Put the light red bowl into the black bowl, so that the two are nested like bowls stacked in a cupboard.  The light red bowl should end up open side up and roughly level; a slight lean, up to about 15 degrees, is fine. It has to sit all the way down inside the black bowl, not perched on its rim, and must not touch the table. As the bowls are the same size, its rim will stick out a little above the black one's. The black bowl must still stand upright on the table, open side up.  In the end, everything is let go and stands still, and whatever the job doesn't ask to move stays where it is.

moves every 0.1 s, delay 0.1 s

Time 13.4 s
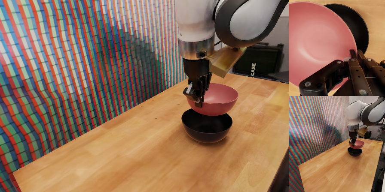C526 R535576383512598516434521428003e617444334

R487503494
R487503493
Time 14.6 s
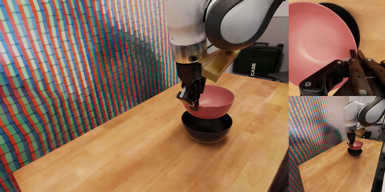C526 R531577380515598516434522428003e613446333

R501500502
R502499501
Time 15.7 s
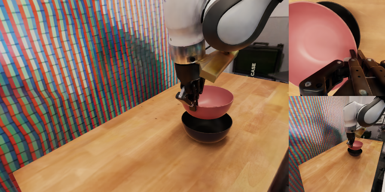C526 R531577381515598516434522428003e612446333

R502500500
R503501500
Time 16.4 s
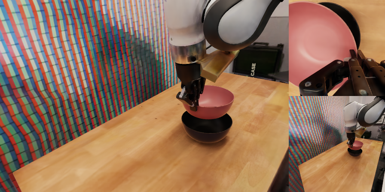C526 R531577380515598516434522428003e613446333

hold
hold
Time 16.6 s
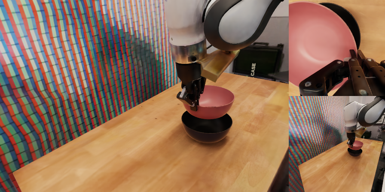C526 R531577380515598516434522428003e613446333

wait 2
R499513498
R499524495
R498530494
R495533495
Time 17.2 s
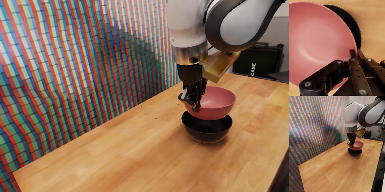C526 R533579380516597516434522428003e613446333

R492532495501500502497
R491529496501500503497
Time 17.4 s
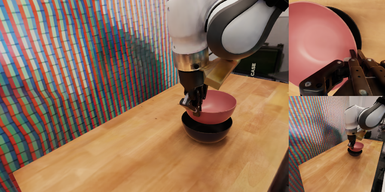C526 R533582380516597516435523428003e611447333

R491525497501501503497
R492521497500501503497
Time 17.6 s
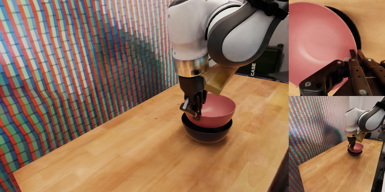C526 R533586379516597516435522427003e609449333

R492516497
R492514498
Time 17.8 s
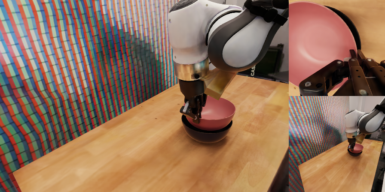C526 R533588379515597516435522427003e608449333

R492515498
R492516498
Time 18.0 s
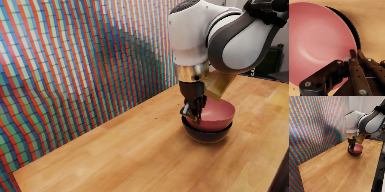C526 R533589379515598516435522427003e608450333

R492517498
R492515498
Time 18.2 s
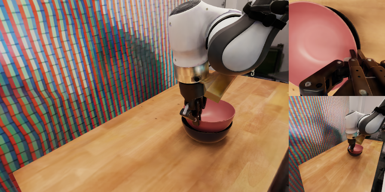C526 R533590379515598516435522427003e607450333

R492513499
R492510499
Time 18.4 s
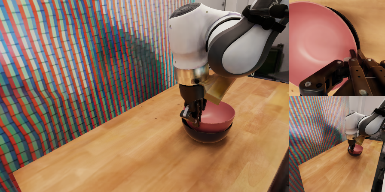C526 R533591379515598516435522427003e606451333

R492509499
R492508499
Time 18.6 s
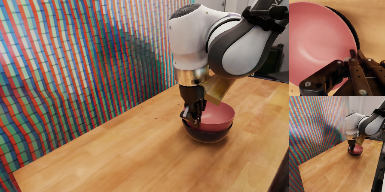C526 R533591379515598516435522427003e606451333

R492508499
R493508499
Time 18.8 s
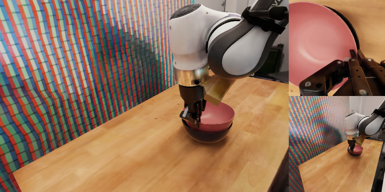C526 R533592379514598516435521427003e606451333

R495506500
R496503501
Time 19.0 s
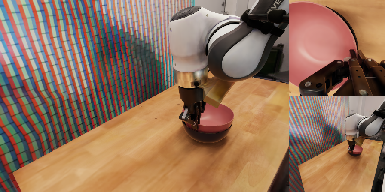C526 R532593378514598516435521427003e605452333

R497500501
R497498501
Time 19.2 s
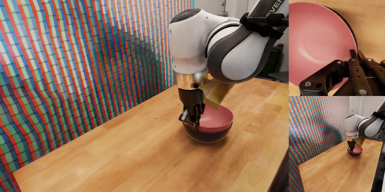C526 R532594378514598516435521427003e605452334

R498498500
hold
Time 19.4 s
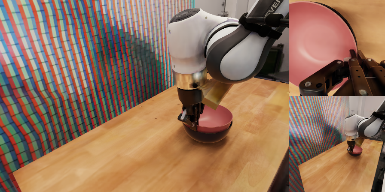C526 R531594379513598516434521427003e605452334

hold
hold
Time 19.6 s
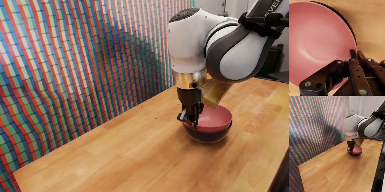C526 R531594379513598516434520428003e604452334

hold
hold
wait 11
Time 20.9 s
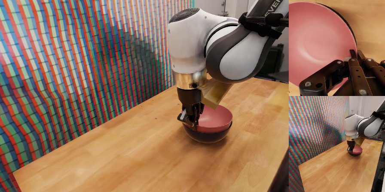C526 R531594378514598516434521428003e604452334

R500499500501500500520
R500499501501500500520
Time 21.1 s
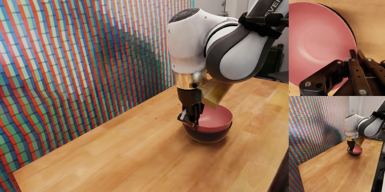C526 R531594378514598516434521428004e604452334

R500499501501500500517
R500499501501500500509
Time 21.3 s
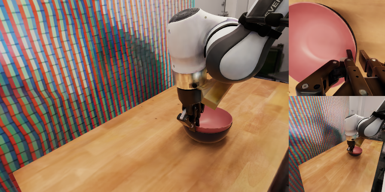C526 R531594378514598516434521428018e604452334

R501499500
R501500500
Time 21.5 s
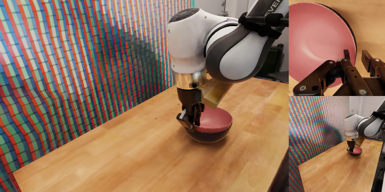C526 R531594378513598516434521428023e604452334

hold
hold
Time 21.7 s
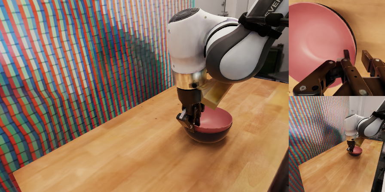C526 R531594378513598516434521428023e604452334

hold
hold
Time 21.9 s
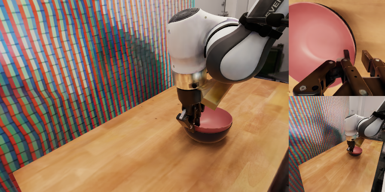C526 R531594378514598516434521428023e604452333

R501500501
R500488500500500500513
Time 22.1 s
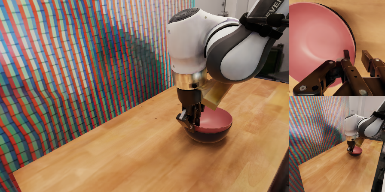C526 R531594378514598516434521428023e604452333

R499476498500500500513
R498460497500500500523
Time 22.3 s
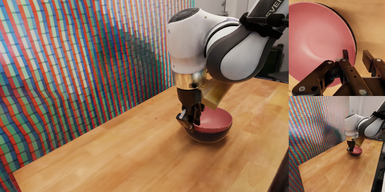C526 R531593378514598517434521428031e605452333

R497447496500500500514
R498443496499500501513
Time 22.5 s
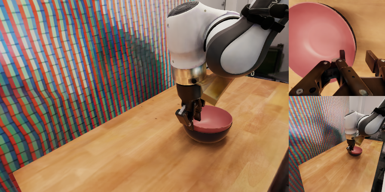C526 R530588378514598517434522428040e607450333

R500444497499500501505
R502461498
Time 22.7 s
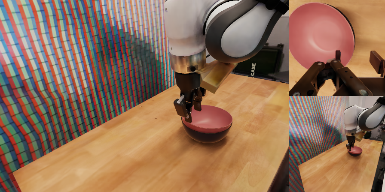C526 R530580378514598517434522428049e611447332

R502477499
R502491498
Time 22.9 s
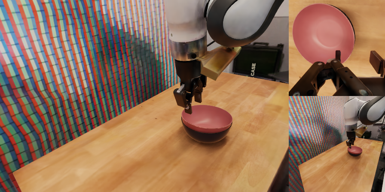C526 R530574378513598517433521428049e615445332

R502499498
R502501498
